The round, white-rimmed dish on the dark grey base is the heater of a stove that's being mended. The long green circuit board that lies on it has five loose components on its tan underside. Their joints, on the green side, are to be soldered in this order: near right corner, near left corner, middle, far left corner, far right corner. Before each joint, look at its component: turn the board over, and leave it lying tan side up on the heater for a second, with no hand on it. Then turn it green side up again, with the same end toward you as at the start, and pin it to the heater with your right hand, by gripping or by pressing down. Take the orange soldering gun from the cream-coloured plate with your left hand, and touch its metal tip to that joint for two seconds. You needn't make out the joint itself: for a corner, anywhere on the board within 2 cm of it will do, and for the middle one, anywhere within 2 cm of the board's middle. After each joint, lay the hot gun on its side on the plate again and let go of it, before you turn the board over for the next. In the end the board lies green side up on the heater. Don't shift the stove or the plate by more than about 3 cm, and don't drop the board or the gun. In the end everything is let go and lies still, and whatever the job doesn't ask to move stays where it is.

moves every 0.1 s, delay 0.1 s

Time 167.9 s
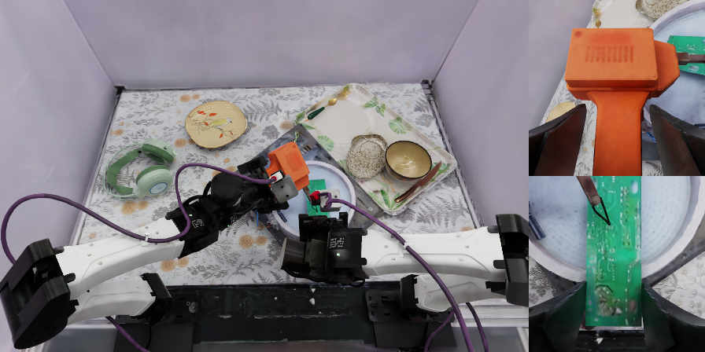C560 R531685319504564577600493501054 L504663347569525568545558433065

L505500504501500500490
L503501503500500501490
L502501503
L502501502
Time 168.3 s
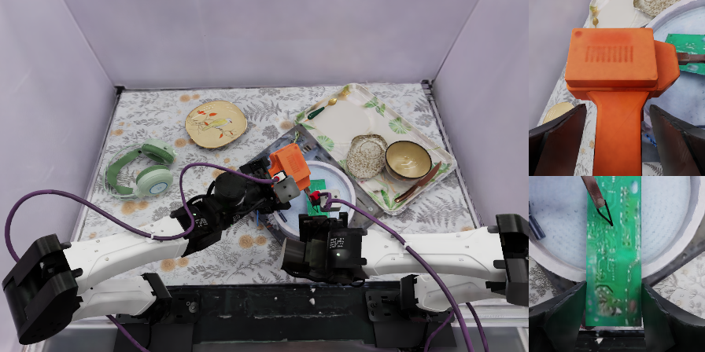C560 R531685319504564577600493501054 L505663348569525568546558433065

L502501502
L502501502
L502501502
L502501502
L502501502
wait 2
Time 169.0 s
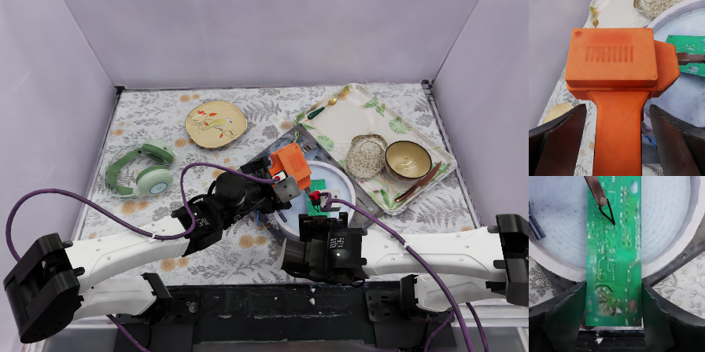C560 R531685319504564577600493501054 L505663348569525568546558433065

hold
hold
hold
hold
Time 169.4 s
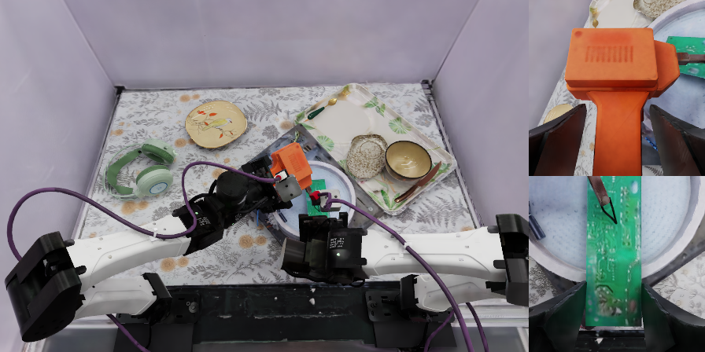C560 R531685319504564577600493501054 L505663349569525568545558433065

hold
hold
L499501499
hold
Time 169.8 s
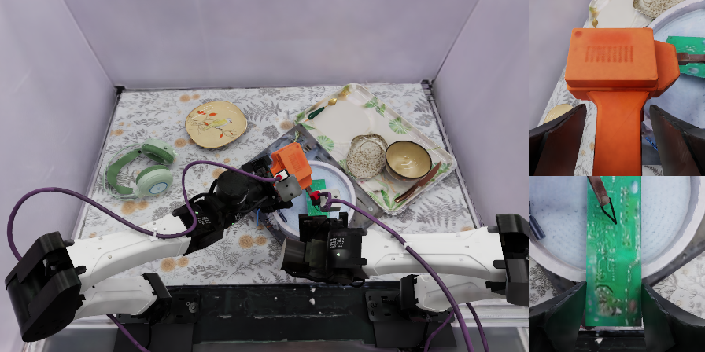C560 R531685319504564577600493501054 L506663349569525568545558433065

L499501499
L499501499
L499501499
hold
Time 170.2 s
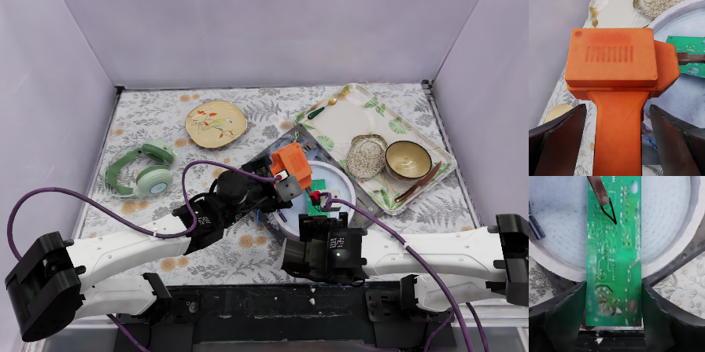C560 R531685319504564577600493501054 L505663349569525568545558432065

hold
L499501500
L499501500
L499501500
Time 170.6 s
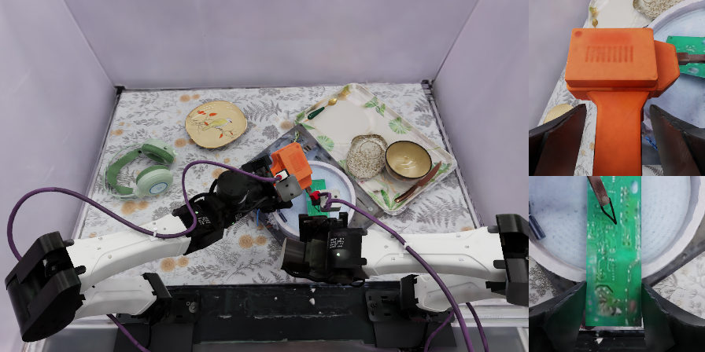C560 R531685319504564577600493501054 L505663349569525568545558432065

L499501499
hold
hold
L498501500
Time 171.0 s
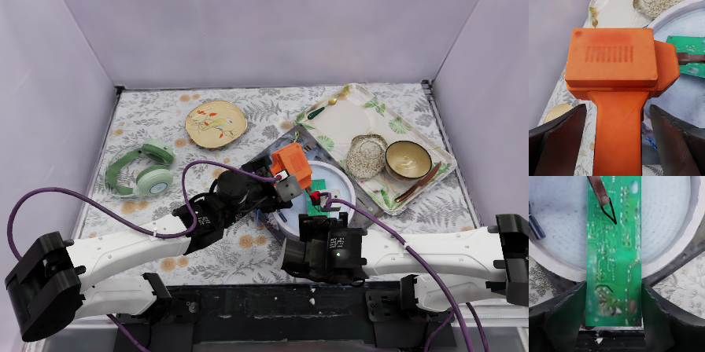C560 R531685319504564577600493501054 L505663349569525568545558432065

L498501500
hold
L497495498501500498490
L496488497502500497490
L491469494506500492490
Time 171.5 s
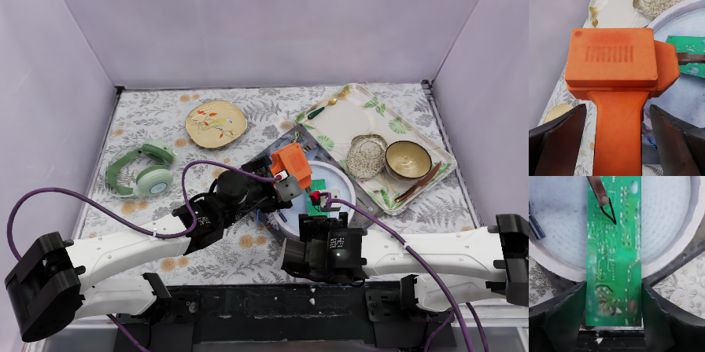C560 R531685319504564577600493501054 L505663348569526568545558432065

L488451491510500487490
L483431504510495484490
L480415517509491482490
L477428546501482485490
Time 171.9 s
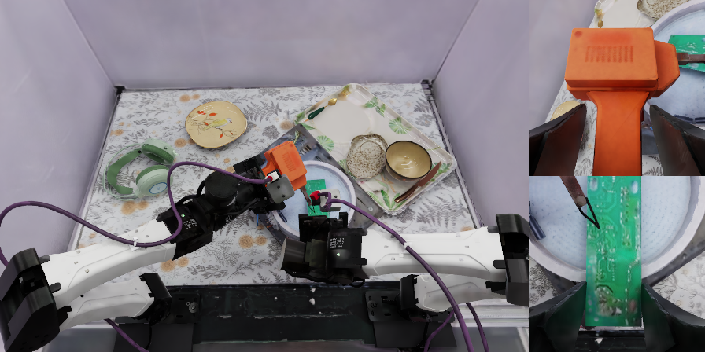C560 R531685319504564577600493501054 L500654346568522570548559435065

L475442568494475487490
R500500499 L473466579489470483490
R500498499 L470494582486468481490
L464514576485468479490
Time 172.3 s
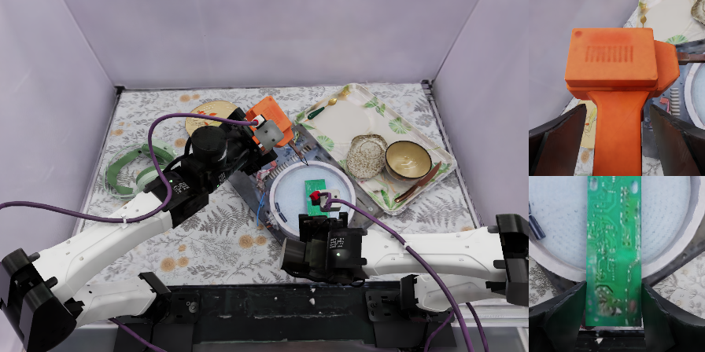C560 R531685319504564577600493501054 L490641368549522584568551447065

L460518572486467477490
L458511571491467474490
L457500571498466471490
L459500569505468469490
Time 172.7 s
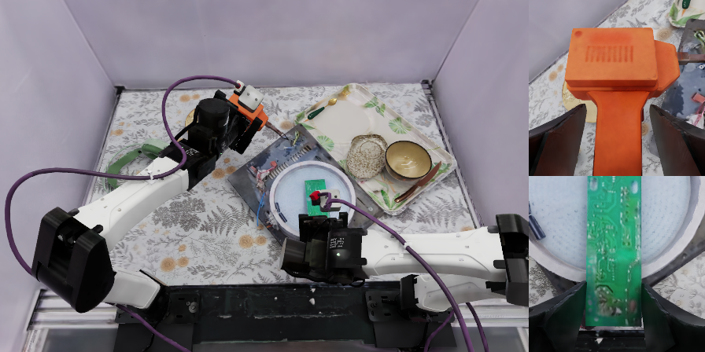C560 R531685319504564577600493501054 L475657388523539589586534463065

L461506566510470469490
R499498499 L469513559515474471490
R498498499 L475517553518478473490
R498498500 L482515544520482475490
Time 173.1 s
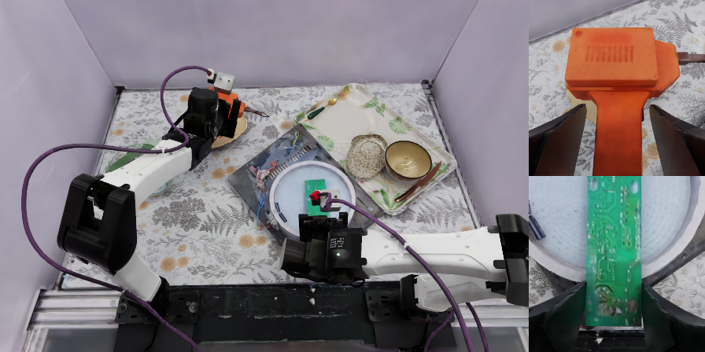C560 R531685319504564577600493501054 L462670403505538592597519487065

R498498500 L485514536520485477490
R498498500 L487508529519487480490
R498498500 L488501526519488482490
R498498500 L491491521519490484490
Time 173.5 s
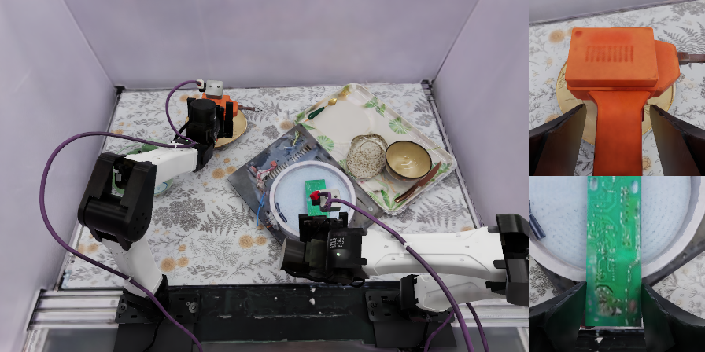C560 R531685319504564576600493501054 L458682410499534594600509498065

R498498501 L493484518518491485490
R499499501 L495479514517493487490
R499499502 L496478511515494489490
R499499502 L497479509514495490490
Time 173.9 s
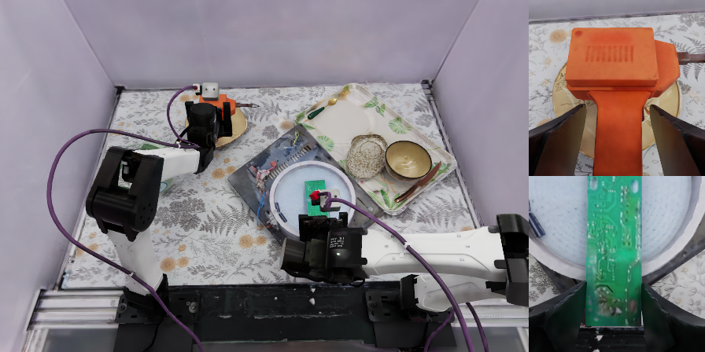C560 R531685319504565576600493501054 L457683412496529595600504502065

R499499502 L496482507512495491490
R499499501 L496484506511496491490
R499499501 L497485506511496492490
R499499501 L497485506510496493490
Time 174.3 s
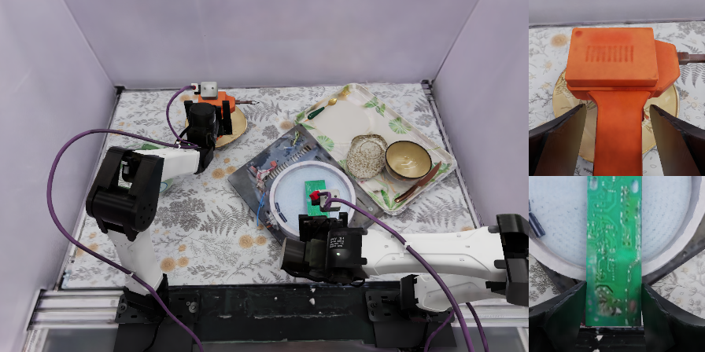C560 R530685319504565576600493501054 L457682413496528596600501504065

R500499502 L498484506510497494490
R500499502 L500483507509499495490
R500499502 L502483506509500497490
L502484505507500498490
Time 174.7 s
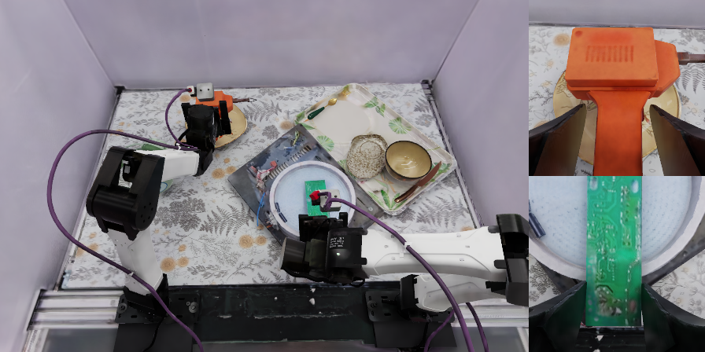C560 R530685319504565576600493501054 L456681413494524597600497507065

L503488504505501499490
L503491502504501499490
L502493502
L503493502
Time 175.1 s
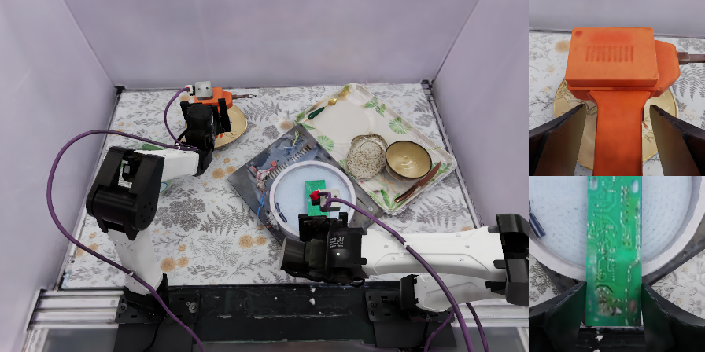C560 R530685319504565576600493501054 L456680414493522597600496507065

L503494502
L503503502501501500490
L502511502499501501490
L502528501495501502490
L502543500492501503490
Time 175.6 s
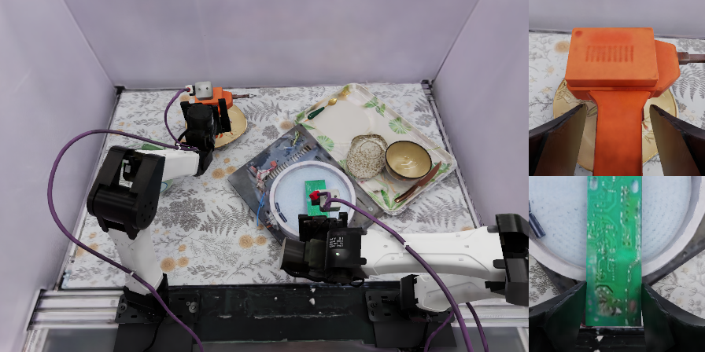C560 R530685319504565576600493501054 L456682414493522597600497507065

L502548499490501503490
L501547498490501503490
L501536497492501503490
L501526498495501502490
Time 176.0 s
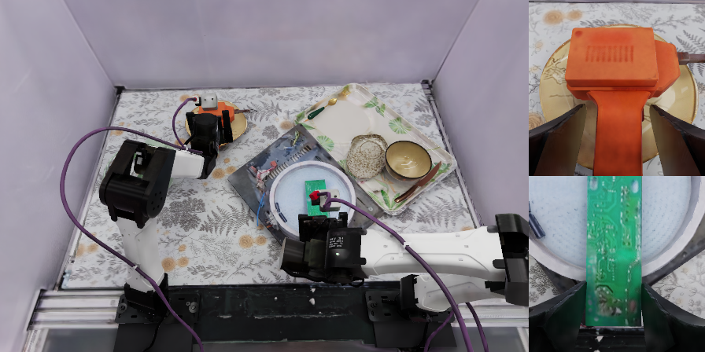C560 R530685319504565576600493501054 L456697413493533594600501508065

L502517499497501501490
L501513499497501501490
L501513498497501501490
L501513497496501501490
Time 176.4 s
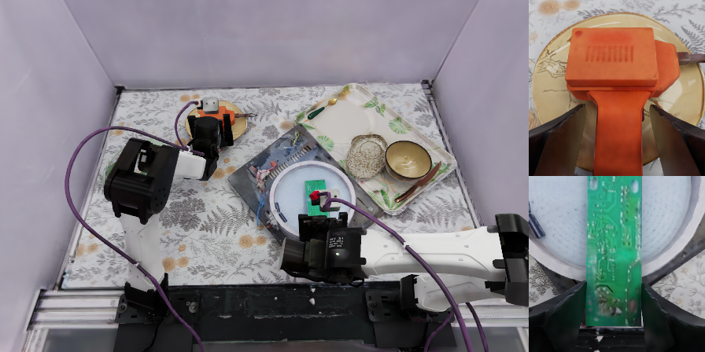C560 R530685319504565576600493501054 L456699414493532594600501508065

L501513497496501501490
L501513497496501501490
L501513496496501501490
L501513497496501502490
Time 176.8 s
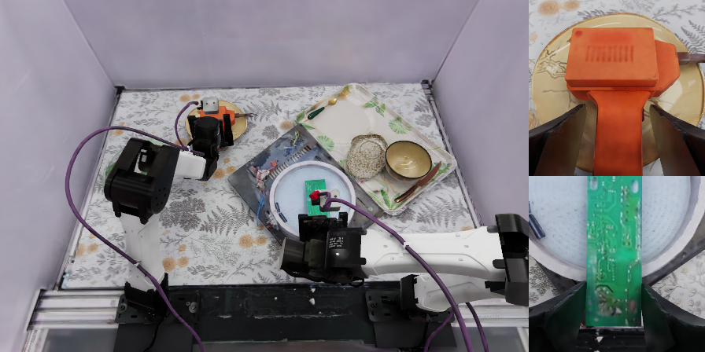C560 R530685319504564577600493501054 L456699414493532594600501508065

L501512496495501502490
L501512496495501502490
L500512496495501502490
L499512496495501502490
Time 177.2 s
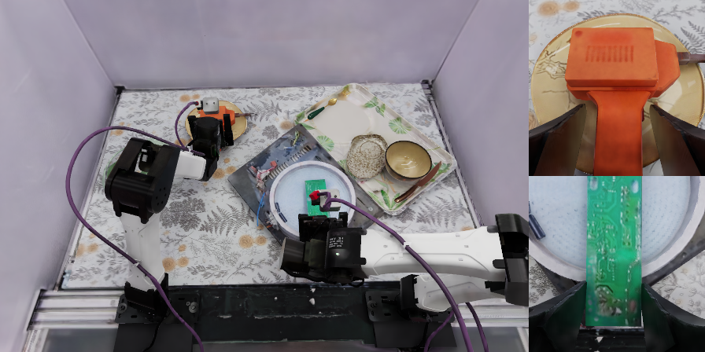C560 R531685319504564577600493501054 L456699414493532595600501508065

R500499500500500500531 L499512491494501501515
R500498500500500500531 L499512485493501501515
R500486500500500500527 L500509480493501501515
R500476499 L499509473492501501500
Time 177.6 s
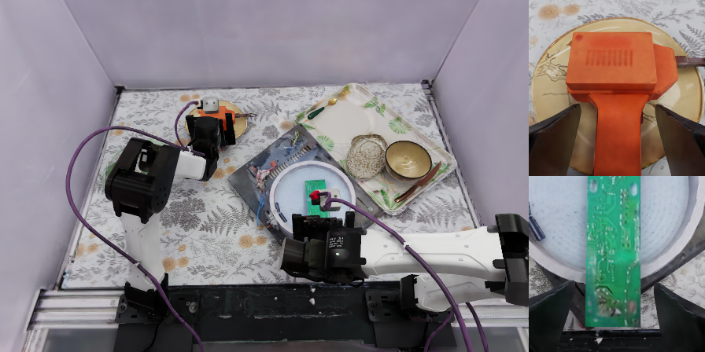C560 R531685320504563577600493501084 L456697415493529595600500507079

R508457505497499500500 L497500475490500501500
R518444512494498501500 L498493480490500502500
R539456525488497500500 L498485483489503502500
R554474533481494499500 L497483482488506503500
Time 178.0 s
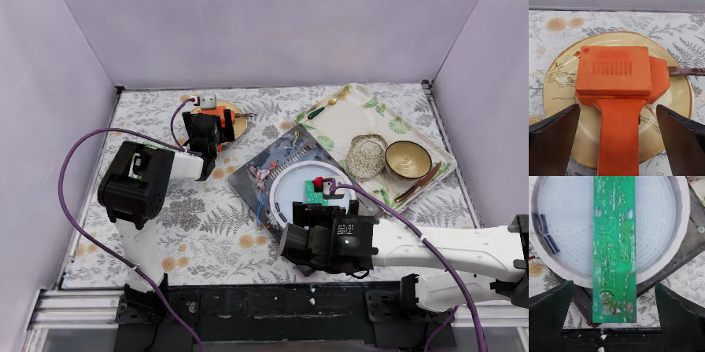C560 R533670325504563578600497497084 L456689413493526596600498507079

R561496536476489497500 L505475465487509497500
R553507535473483499500 L513469449486512491500
R543512535473477502500 L524479428485510482500
R535511537473474505500 L533498412483507474500
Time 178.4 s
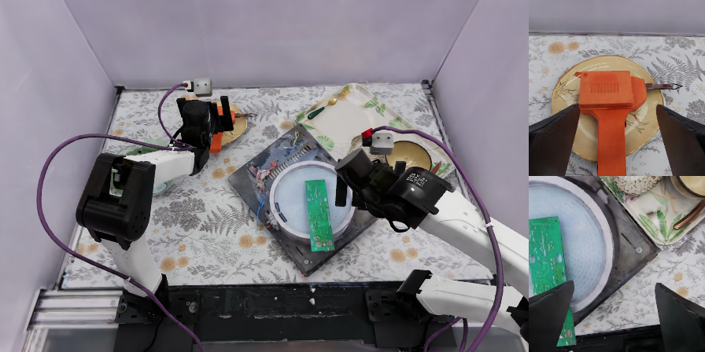C560 R560667339513577562599492490084 L459667408503520598599490499079

R525505538477473508500 L540524402479505470500
R518499541482473511500 L546537400476506468500
R507498530488476511500 L543536403476504468500
R500497519491480510500 L538529406478501468500
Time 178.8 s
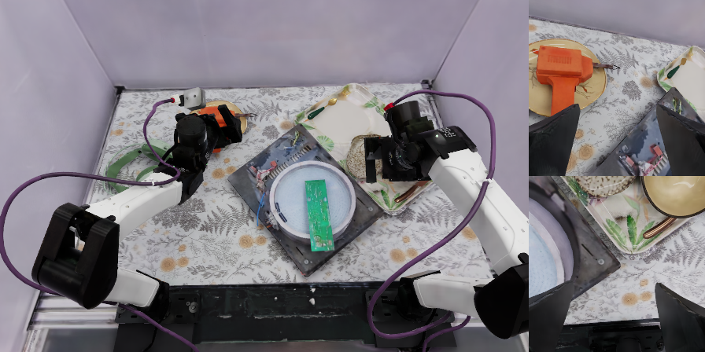C560 R575670352506590544600493501084 L473660382520520596590457490079

R491497507495484509500 L536527409479499468500
R486496502498487509500 L534531411479498469500
R486497500499491508500 L532540416479496470500
R488496501500493508500 L532547420479495472500
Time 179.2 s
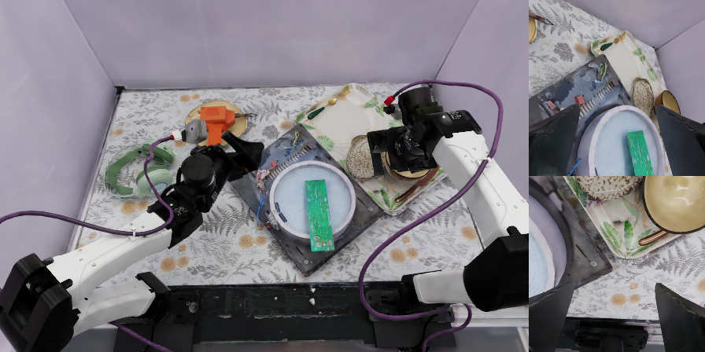C560 R575670354500592540599495511084 L490653355536513592564425486079

R488496501500495508500 L531551425480493474500
R488496502501495508500 L530548431482491474500
R489496502501496507500 L529543436486489473500
R490497502501497506500 L528541440488488473500
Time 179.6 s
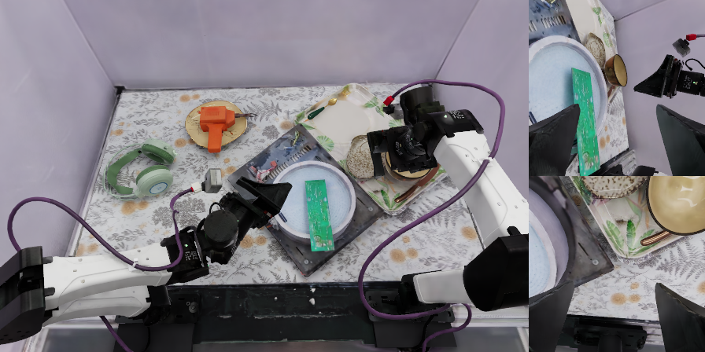C560 R574669353497592540599498514084 L508657329546512588534406495079

R493498502501498504500 L527540442490487473500
R496498502 L526534444492487472500
R498499501 L523537458495487476500
L524538469496488479500
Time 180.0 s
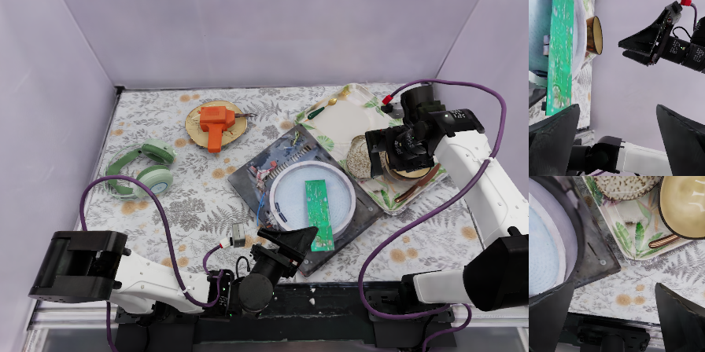C560 R572669353492591540599501516084 L523667307547507588506400505079

L517542489498489487500
L511546500499492494500
L503544507500495501500
L500544509501497505500
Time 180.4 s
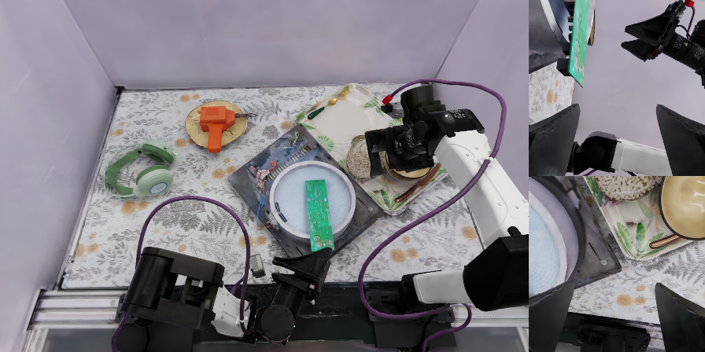C560 R572669353492591540599501516084 L530677303541502591487401508079

L498538508501498508500
L497534509502498511500
L496528506502499512500
L496524504502499513500
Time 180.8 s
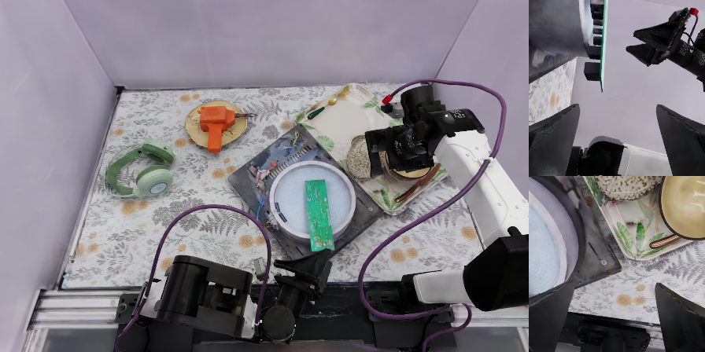C560 R572669354492591540599501516084 L531681305540501592482402508079

L496524503502500513500
L496525503502500514500
L495525503502500514500
L495525503502499514500
L495525503503499514500
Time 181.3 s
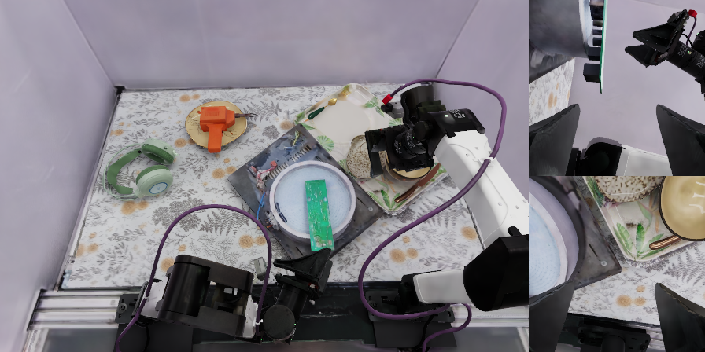C560 R572669354492591540599501516084 L531681305540500592482402508079

L495524502503500514500
L496521501502500513500
L497514501502500511500
L499508500502500508500
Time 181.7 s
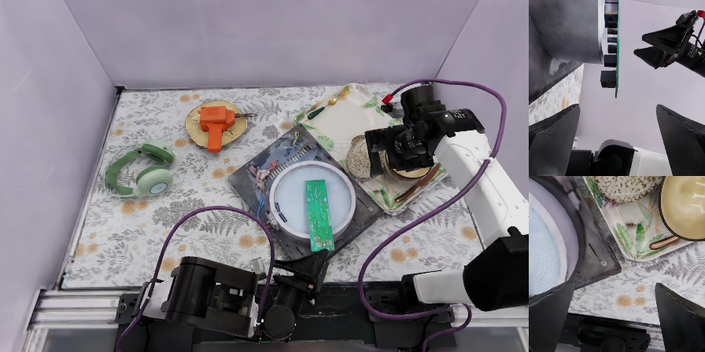C560 R572669354492591540599501516084 L530686306539502592489401507079

L500504500501500505500
L500502500501500504500
hold
hold
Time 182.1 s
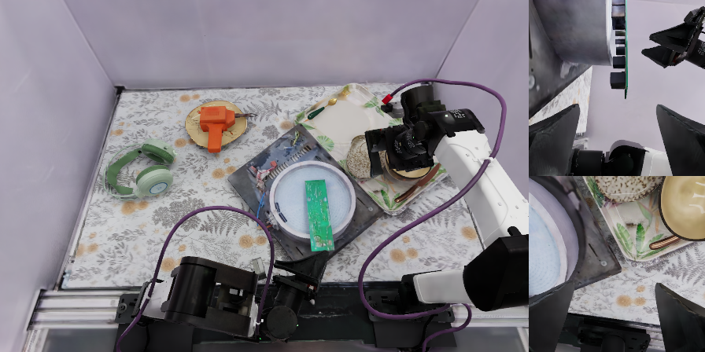C560 R572669354492591540599501516084 L530688306539504592494400506079

L500497500
L500496500
L500495500
L500495500
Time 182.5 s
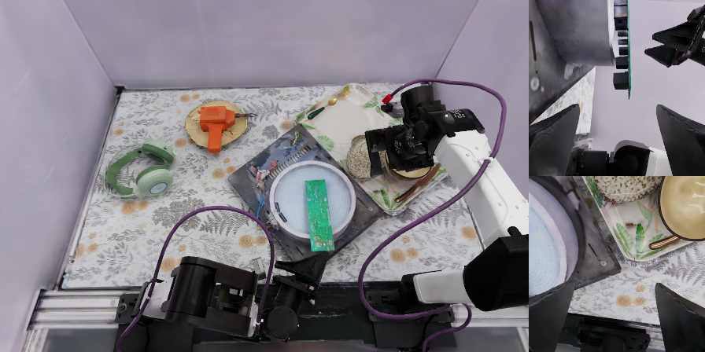C560 R572669354492591540599501516084 L529689306539504592496400506079

L500496500
L500498500
hold
hold
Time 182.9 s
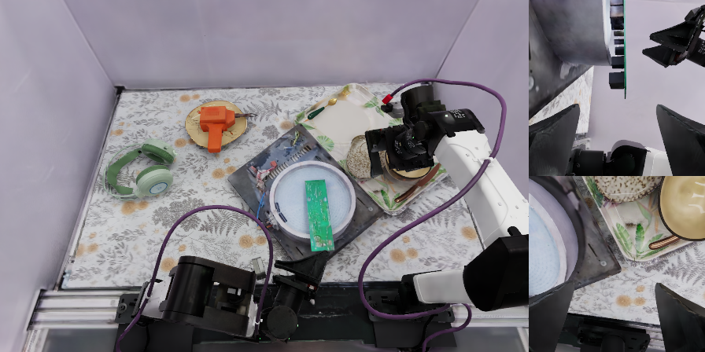C560 R572669354492591540599501516084 L530688306539503592495400506079

L500500503500500499468
L501500506500500499468
L501500512500499499476
L501501516
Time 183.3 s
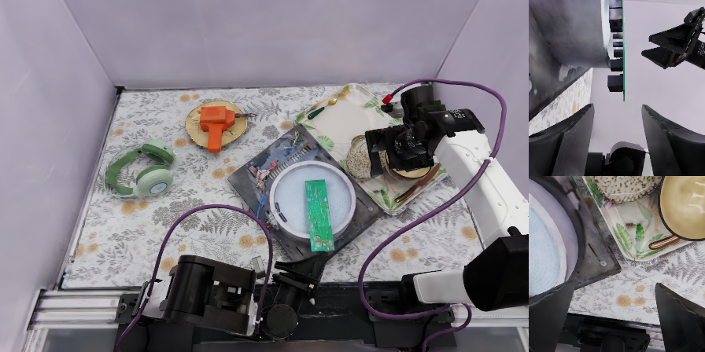C560 R572669354492591540599501516084 L529687308538503592494400506048

L502502517
L502503516499500500500
L502503510
L503504506
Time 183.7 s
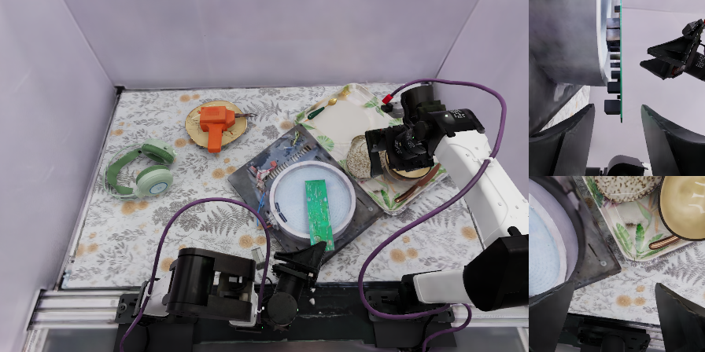C560 R572669354492591540599501516084 L529687314536503593494400506048

L503503501
L502503500
L502502499
L502502499
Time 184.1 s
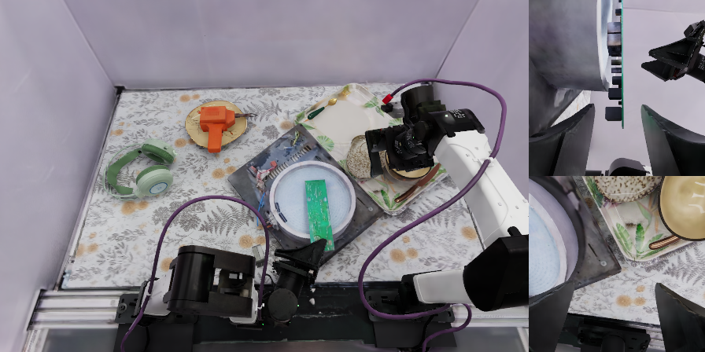C560 R572669354492591540599501516084 L529687314537503593494400506048

L501502499
L501502499
L501502499
hold
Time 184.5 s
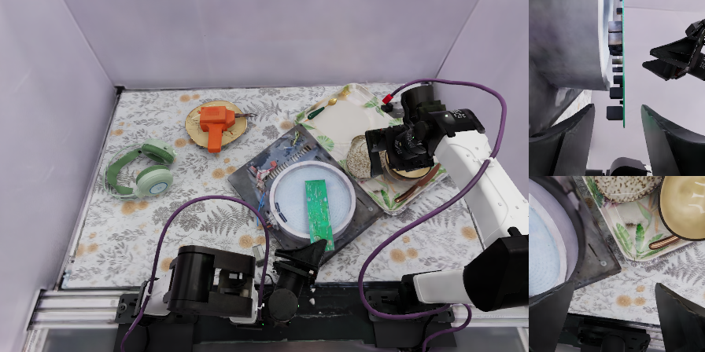C560 R572669354492591540599501516084 L529688314537504593494400506048

hold
hold
L500501500500500500460
L500501500500500500460
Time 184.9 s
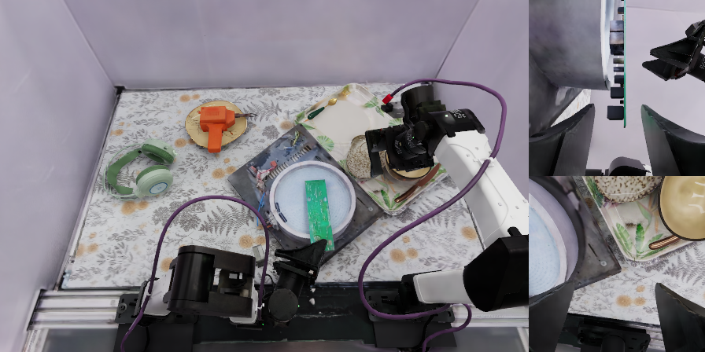C560 R572669354492591540599501516084 L530688314537504593494400507038

L500501500500500501463
L500501500500500501484
L500501500500500501484
L500501500500500501484
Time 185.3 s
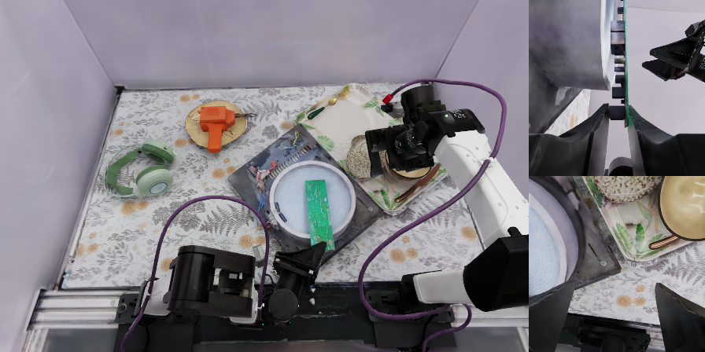C560 R572669354492591540599501516084 L530688314537504593494400507017

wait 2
L500495500501500501490
L500488500502500500490
L499478500506500507490
L497467501511500513490
L492465502519500532490
L488469504525499548490
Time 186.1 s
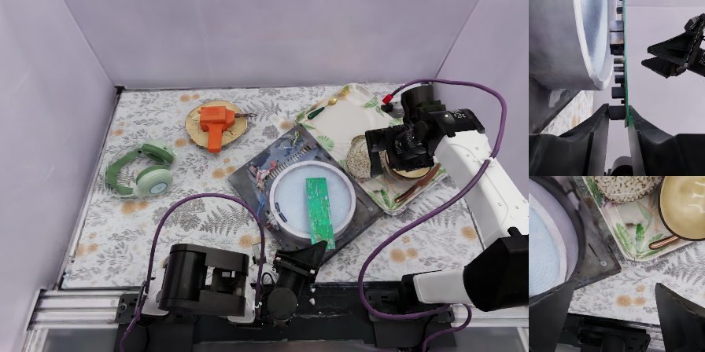C560 R572669354492591540599501516084 L529682314537502593504400500017

L484481506530498564490
L482491507533498575490
L480500507535497582490
L479503507536497586490
